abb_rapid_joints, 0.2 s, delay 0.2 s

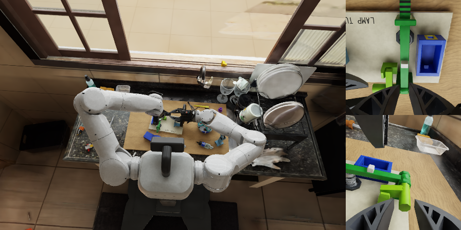R joints -28 -38 -4 -92 45 -14 26, 431 5 64, 20 92 -34, 96 -12 25, 23. L joints 140 65 -132 -117 5 -11 -44, 396 77 111, 28 -4 -96, 11 99 -1, 20. Camera -178 -25 1209, 47 2 -88, 6 -100 1
T_ROB_R: MoveAbsJ [-28.5,-37.9,-3.8,-92.5,45.3,-14.3,25.9], vmax, fine, tool0;
T_ROB_R: g_MoveTo 23.0;
T_ROB_L: MoveAbsJ [139.8,65.2,-132.4,-117.3,5.4,-10.6,-44.4], vmax, fine, tool0;
T_ROB_L: g_MoveTo 20.4;

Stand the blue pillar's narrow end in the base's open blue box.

T_ROB_R: MoveAbsJ [-28.0,-35.6,-3.7,-93.7,45.7,-14.8,27.1], vmax, fine, tool0;
T_ROB_R: g_MoveTo 22.9;
T_ROB_L: g_MoveTo 19.7;
